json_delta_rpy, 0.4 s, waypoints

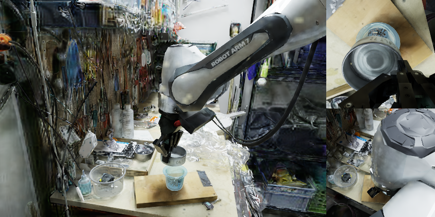R 567 38 137, 11 1 -99, -4 100 0, 4. Camera 209 528 506, 57 -75 -32, -79 -61 2

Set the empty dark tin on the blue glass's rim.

{"arm": {"position": {"x": -0.3, "y": 5.8, "z": 3.9}, "rotation": {"roll": -0.1, "pitch": -1.4, "yaw": -1.2}, "grip": 0.00}}
